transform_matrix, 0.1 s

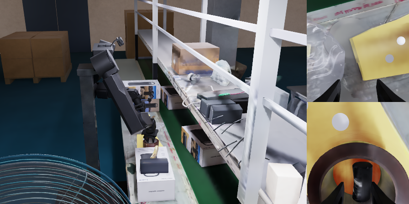R 282 3 52, 10 23 -97, 92 -40 0, 33. L 257 231 165, 39 -11 -92, -25 -97 1, 44. Camera 50 -1820 1011, 13 93 -34, 99 -14 0
right matrix: 0.391 0.915 0.099 0.282 0.885 -0.403 0.233 0.003 0.253 -0.003 -0.967 0.052; gripper: 0.033
left matrix: 0.887 -0.251 0.388 0.257 -0.227 -0.968 -0.106 0.231 0.402 0.005 -0.916 0.165; gripper: 0.044

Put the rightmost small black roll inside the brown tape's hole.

right matrix: 0.385 0.916 0.109 0.282 0.879 -0.400 0.260 0.007 0.282 -0.004 -0.959 0.091; gripper: 0.034
left matrix: 0.887 -0.250 0.387 0.257 -0.227 -0.968 -0.106 0.231 0.401 0.006 -0.916 0.165; gripper: 0.045
